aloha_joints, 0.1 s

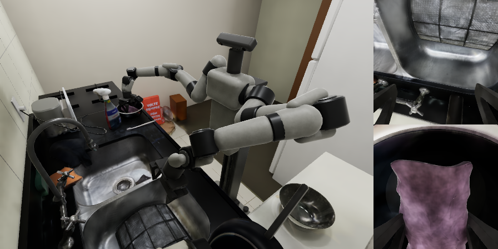R joints 59 103 68 -71 4 -64 -79, 342 -572 240, 1 1 -100, 86 51 1, 65. L joints 25 127 53 -129 -13 -37 -34, 481 176 345, 34 -22 -91, 0 97 -24, 89. Torso joints 665. Base. Camera 617 523 843, -46 -69 -56, -83 55 0
[0.443, 2.215, 0.921, -2.258, -0.219, -0.652, -0.593, 0.99, 1.033, 1.792, 1.194, -1.233, 0.069, -1.118, -1.387, 0.73, 0.665, 0.000, 0.000, 0.000]

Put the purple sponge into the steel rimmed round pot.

[0.443, 2.215, 0.921, -2.258, -0.219, -0.652, -0.593, 1.00, 0.937, 1.752, 1.079, -1.291, 0.027, -1.109, -1.378, 0.88, 0.665, 0.000, 0.000, 0.000]
